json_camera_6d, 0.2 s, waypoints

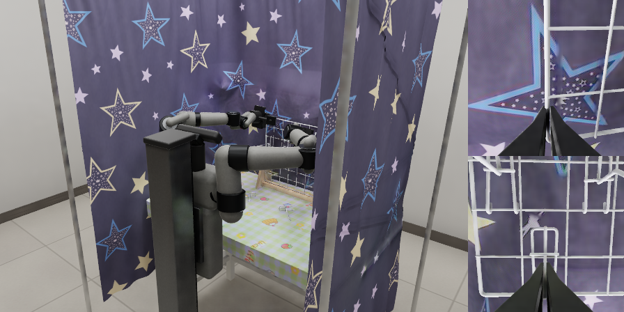R 336 -85 1775, 61 7 79, -76 -23 61, 2. L 178 -186 1934, 73 -3 68, -15 97 21, 4. Base. Camera 857, 0 -94 -34
{"right": {"position": [0.336, -0.085, 1.775], "rotation": [-0.228, 0.970, 0.087, -0.755, -0.232, 0.613], "gripper": 0.002}, "left": {"position": [0.178, -0.186, 1.934], "rotation": [0.662, 0.252, -0.705, -0.149, 0.967, 0.206], "gripper": 0.004}, "base": [0.000, 0.000, 0.000]}

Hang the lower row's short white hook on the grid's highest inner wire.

{"right": {"position": [0.338, -0.084, 1.778], "rotation": [-0.229, 0.970, 0.086, -0.754, -0.232, 0.614], "gripper": 0.000}, "left": {"position": [0.178, -0.186, 1.935], "rotation": [0.663, 0.251, -0.706, -0.149, 0.967, 0.204], "gripper": 0.000}, "base": [0.000, 0.000, 0.000]}
